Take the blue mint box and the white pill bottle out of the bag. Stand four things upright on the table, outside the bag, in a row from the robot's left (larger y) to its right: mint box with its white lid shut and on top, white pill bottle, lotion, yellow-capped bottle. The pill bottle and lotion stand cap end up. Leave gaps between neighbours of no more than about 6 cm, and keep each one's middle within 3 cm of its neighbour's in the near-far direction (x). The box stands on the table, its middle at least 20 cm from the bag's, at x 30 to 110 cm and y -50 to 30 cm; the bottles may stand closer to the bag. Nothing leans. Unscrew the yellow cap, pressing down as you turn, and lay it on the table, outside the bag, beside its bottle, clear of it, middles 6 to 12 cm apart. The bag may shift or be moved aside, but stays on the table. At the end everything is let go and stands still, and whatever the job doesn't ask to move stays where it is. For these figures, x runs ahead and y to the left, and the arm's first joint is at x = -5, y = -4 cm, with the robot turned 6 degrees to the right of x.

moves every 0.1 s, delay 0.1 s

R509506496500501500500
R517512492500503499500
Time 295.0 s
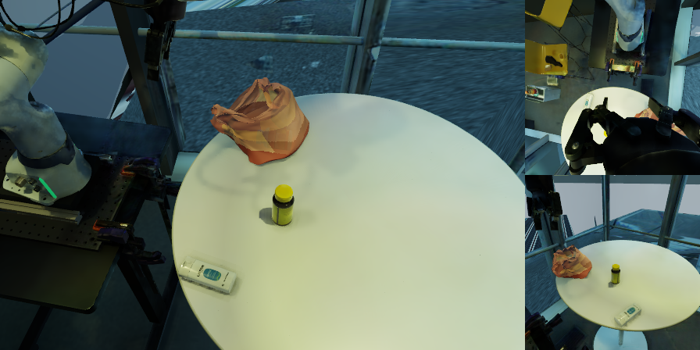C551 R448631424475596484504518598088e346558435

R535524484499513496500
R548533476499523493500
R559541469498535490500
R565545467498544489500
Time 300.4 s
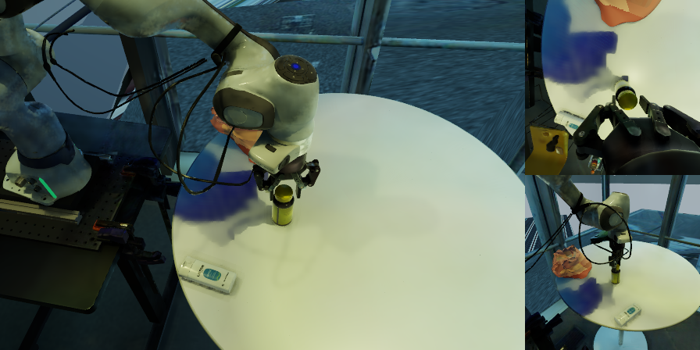C551 R512692393500600501599500511052e410569415

R499497500500500500460
R499497500500500500460
R499497499500500500460
R499498500500500500460
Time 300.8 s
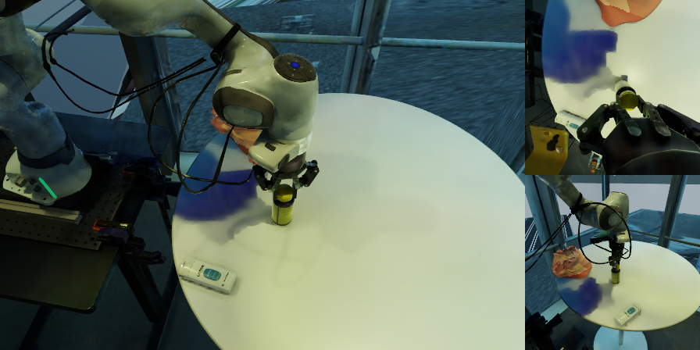C551 R512692394500600500599500511041e410569415

hold
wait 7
R500490498
R500479495
R499475481500502500490
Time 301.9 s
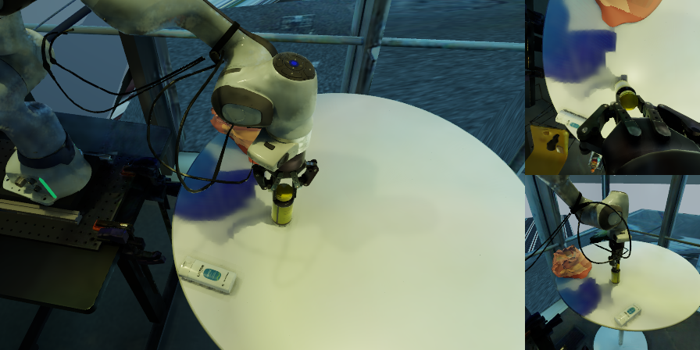C551 R512691393500600500599500511041e409569415

R498474468500503501490
R499479463501503501490
R500485457501504501490
R501491455502505501490
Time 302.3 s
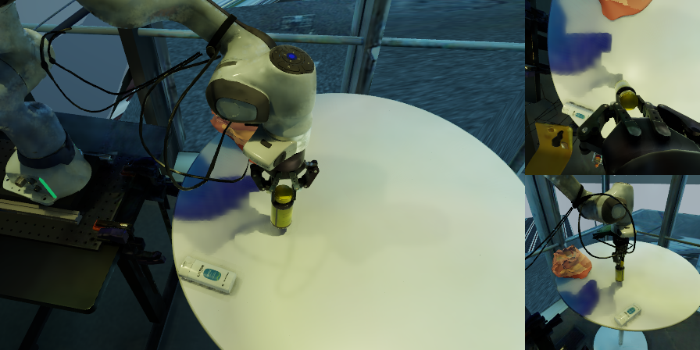C551 R511684386501600498600499507041e406567415

R501493453502506501490
R503496463503504501490
R505499463503505501490
R507501462503505501490
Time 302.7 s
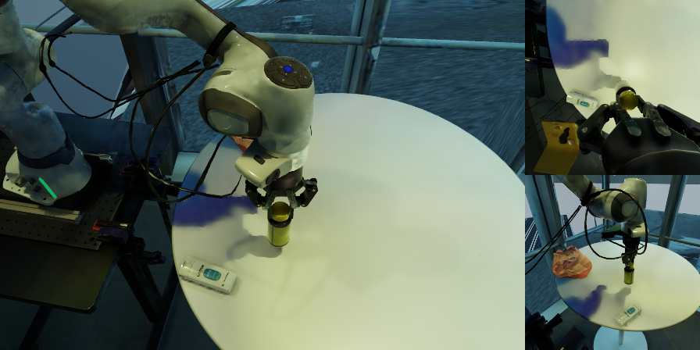C551 R508681371501600497600499499041e405567412

R508502457504507501490
R509503465504505501490
R509504462504506500490
R509504461504506500490
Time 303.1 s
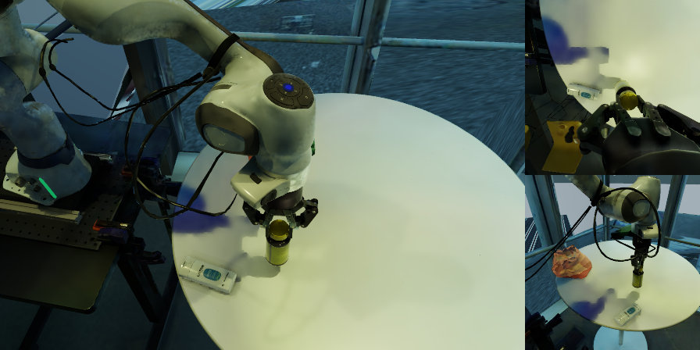C551 R508680360500600497600500492041e407569409

R508504456504507500490
R508504464504505500490
R509504462504505500490
R509505460504506500490
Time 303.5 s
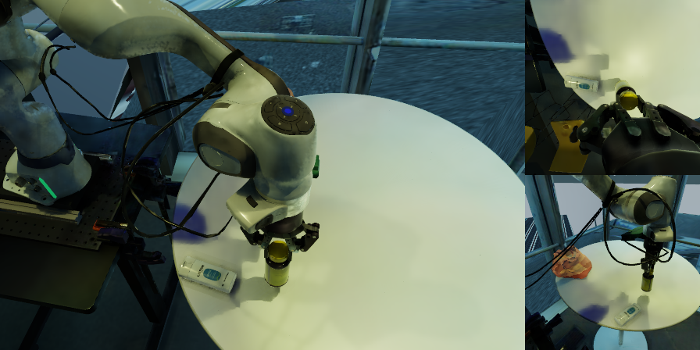C551 R507680349500600497599499484041e409572405

R509505455504507500490
R509505463504505500490
R509506461504505500490
R510507460504506500490
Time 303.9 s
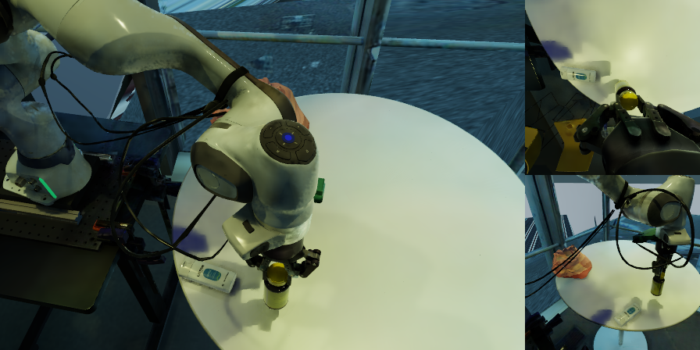C551 R506680337500600497597499477041e411575401

R510507455504507500490
R510507462504505500490
R509510461504504499490
R510511463503503499490
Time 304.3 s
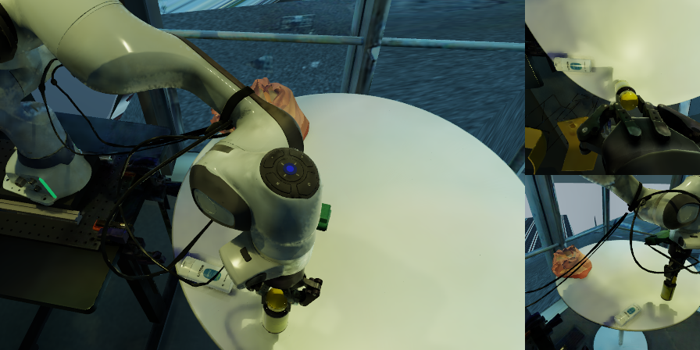C551 R506681324499600497595500469041e414581395

R510511464503503499490
R509510473504501499490
R510515481504500499490
R510519488504499499490
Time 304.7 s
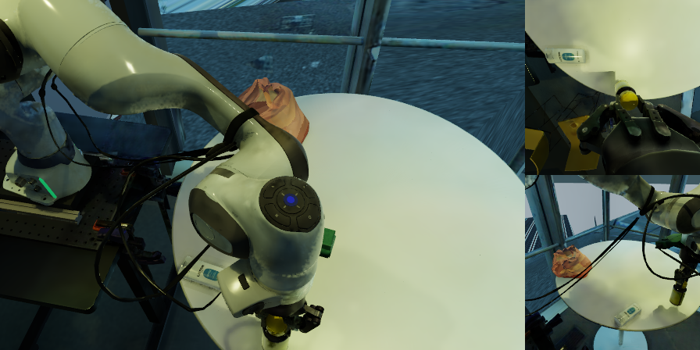C551 R506682316499600497594500466041e416585392

R509521492504498499490
R509521494503498499490
R508516494503498499490
R509514494503498498490
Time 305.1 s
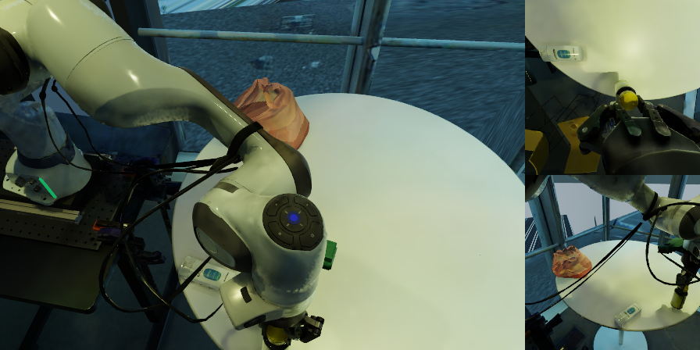C551 R506686314498600498594501465041e418588390

R509513494503498498490
R508514495502498498490
R508515496502498498490
R509515496502498498490
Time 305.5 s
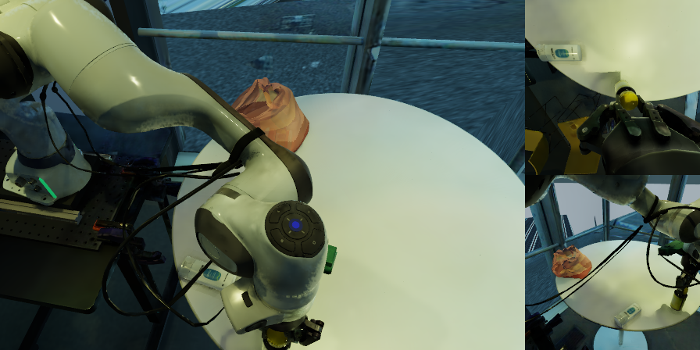C551 R506689314498600498594502465041e419589389

R509513495502498497490
R509510495502498497490
R509508495502498497490
R509507495502498497490
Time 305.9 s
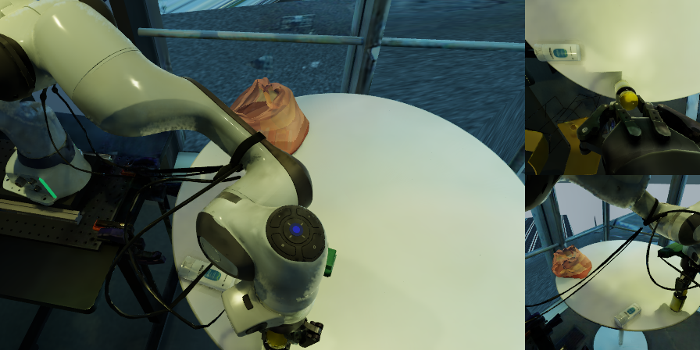C551 R506691314497600498594502465041e419590389

R509506495502498497490
R509506495502498497490
R508506495502498498490
R506505496
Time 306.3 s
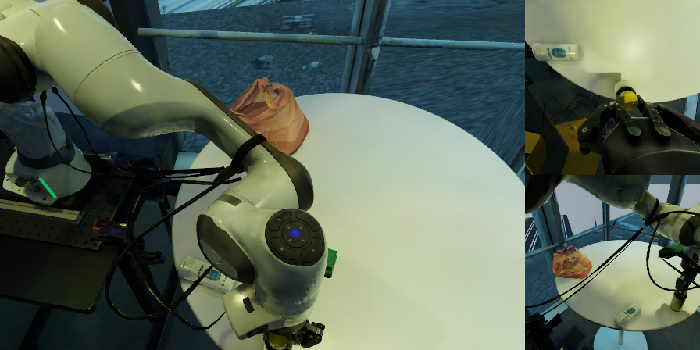C551 R507691313499600500594501466041e420591388

R504503498
R502501501
R500500503
R498500504
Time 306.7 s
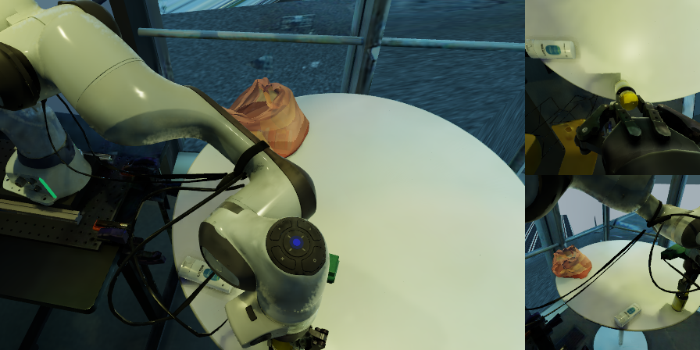C551 R508692312500600500594500467041e420593387

R498500504
R498500504
R498500504
R498500504
R498500503
R498500502
R498500502
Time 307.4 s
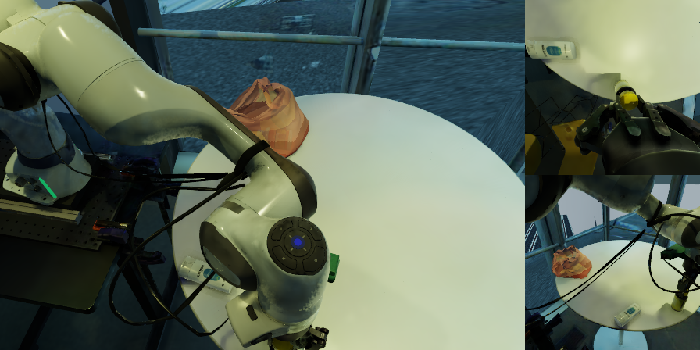C551 R508692312500600500594500467041e420593387

R498500501
R498500501
R498503501500498500490
R498505501500495500490
R498505501500474500490
R498505501500454500490
R498505500499440500490
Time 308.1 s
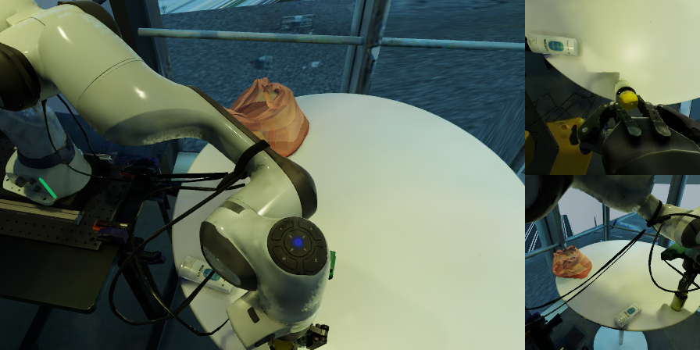C551 R509692313500600501598500480041e420593387

R497505500499433500490
R497505500499431500490
R497505500499429500490
R497505499498429500490
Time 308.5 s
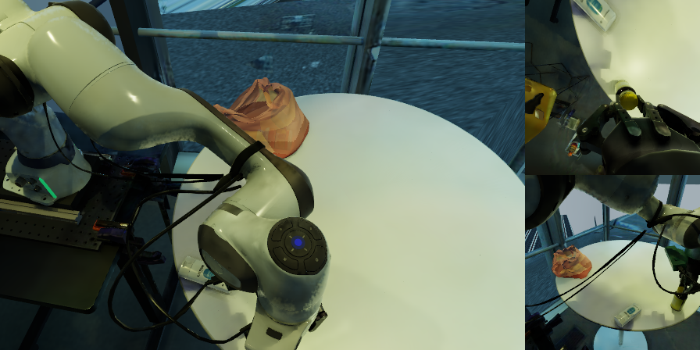C551 R509692313500600502589499545041e418593384

R496505499498429500490
R497505499498428500490
R497505498498428500490
R497501497498449500490
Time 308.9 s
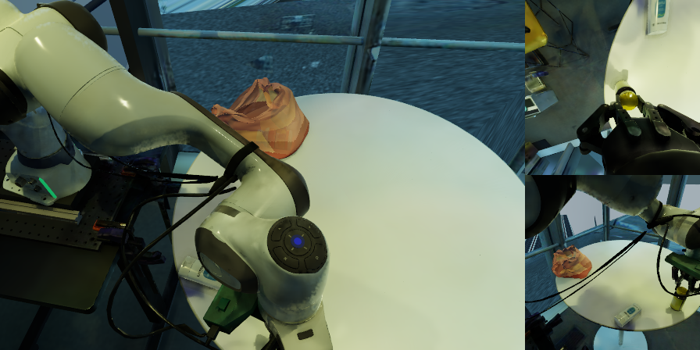C551 R508692314500600502528498596041e416593382

R498498496498470500490
R498491496497486500490
R499485496497493500490
R499478495497496500490
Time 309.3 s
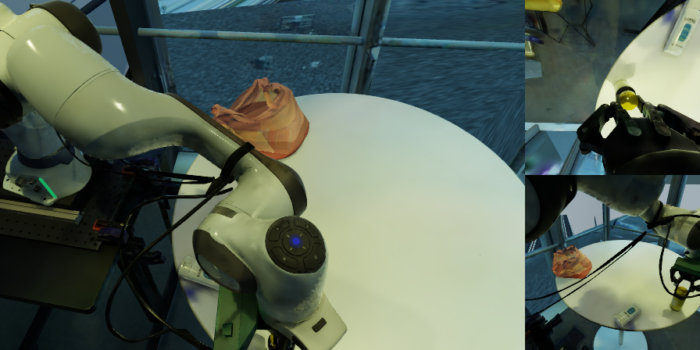C551 R508692314500600503505497600041e414593381

R498471495497497500490
R498476494497498500490
R498483494497498500490
R499491494497499500490
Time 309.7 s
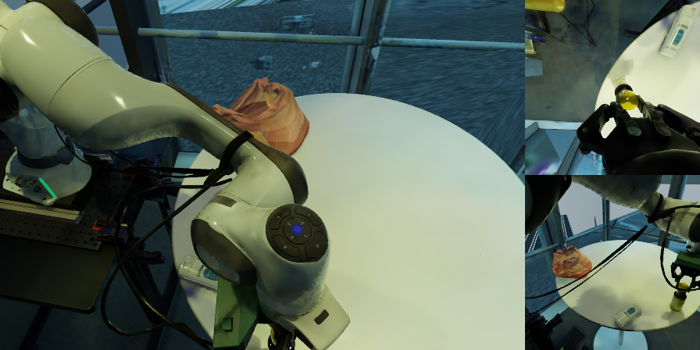C551 R508686314500600503504497600041e414591382

R499495494
R499497494
R499497494
R499497494
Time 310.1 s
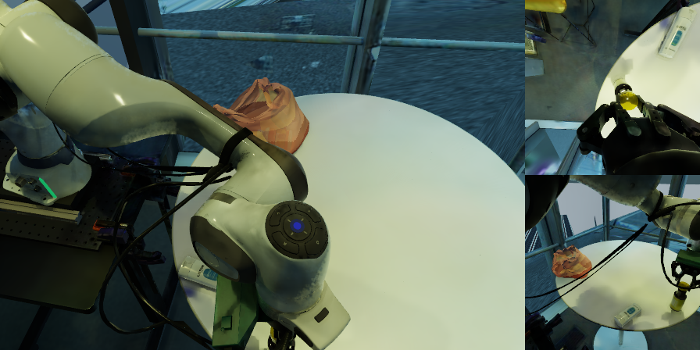C551 R508685314500600502504498600041e413591382

R500497495
R501497497
R502498498
R502500499
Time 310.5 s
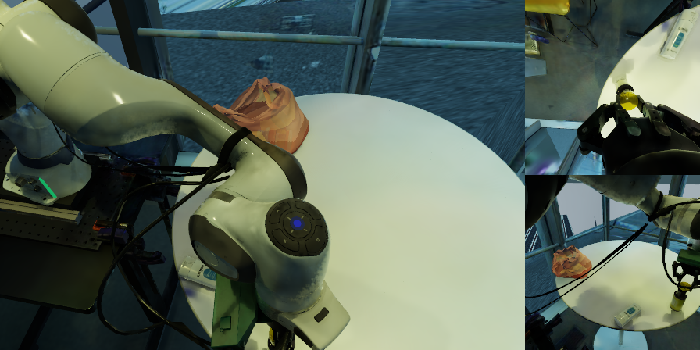C551 R507684313499600501503499600041e413590382

R502501499
R502501500
hold
hold
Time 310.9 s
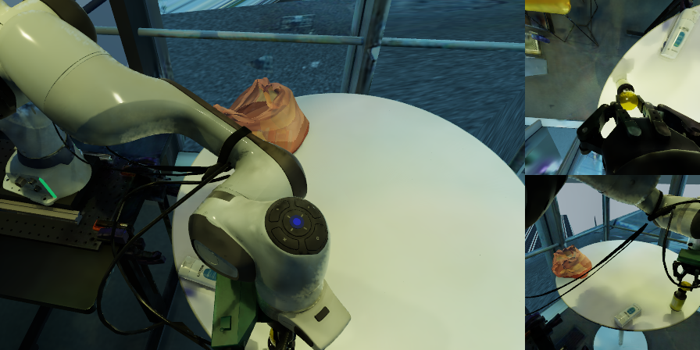C551 R508684313500600500503500600041e413590382

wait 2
R500502500
R500502501
R500502501
R489502508
R479501516500502500490
R467503524500505500490
R458502530501509500490
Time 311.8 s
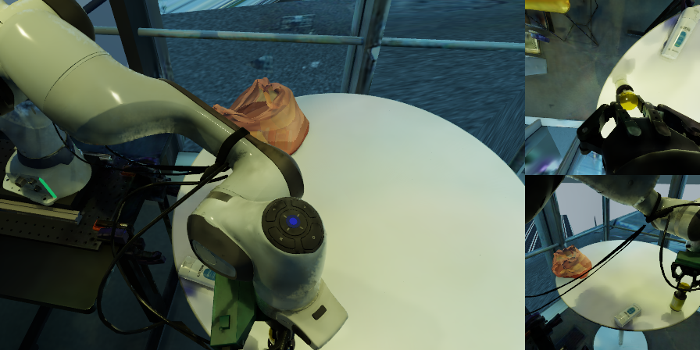C551 R507686314500600500503500600041e412588383

R453502534501511500490
R457512533501513500490
R461523531501514500490
R470524524501512500490
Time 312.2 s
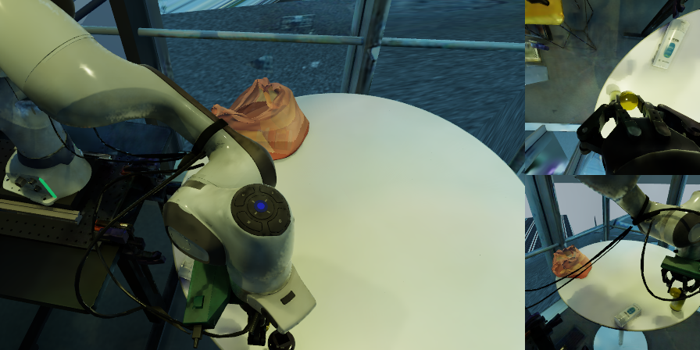C551 R497689321499600499510501599041e406580387

R479530515501511499490
R487533508501511499490
R491535503501511499490
R495530501501510499490
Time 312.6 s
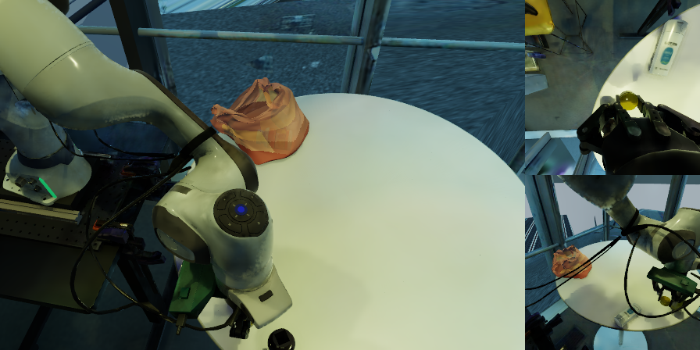C551 R491699326500600500518500598041e405578388

R499528499501508500490
R501524499500506500490
R502521498500505500490
R502518498500504500490
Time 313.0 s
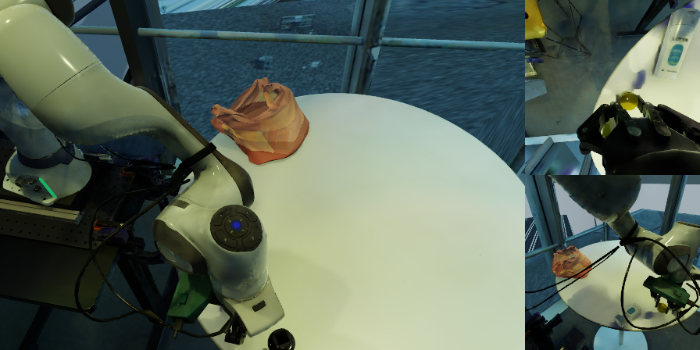C551 R490708327500600500523500597041e407581386

R501515497500503500490
R501510496500503500490
R501508496499503500490
R501508495499503500490
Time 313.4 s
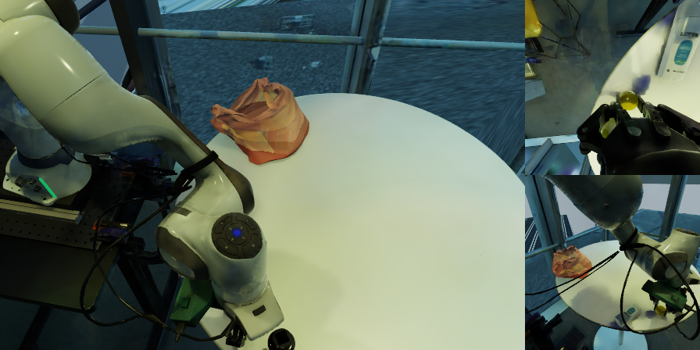C551 R490712327500600501523499597041e408583385

R500509496499503500490
R500511496499503501490
R500509496499503501490
R500506496499503501490
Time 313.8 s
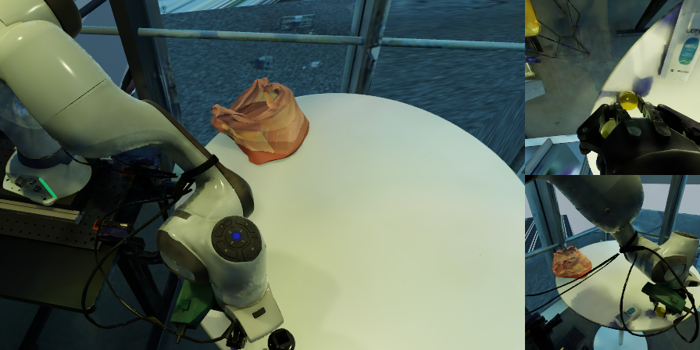C551 R491715327500600501524499597041e409584384

R500503495499503501490
R500503495
R500503495
R500503495
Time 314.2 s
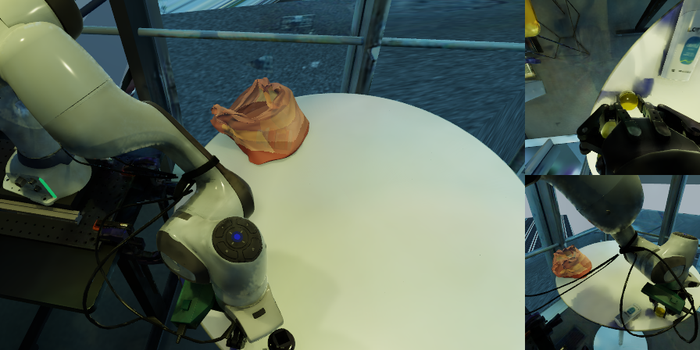C551 R491715327500600500525500597041e409584384

R500502496
R500502497
R501502498
R501502499
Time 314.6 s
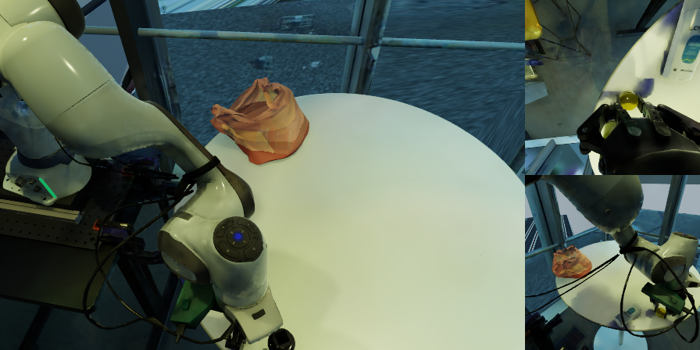C551 R490715326500600500526501597041e409584385

R501502500
R501502500
R501502501
R501502501
R500502501
R500502501
R500502501
R500502502
R500502502501500500520
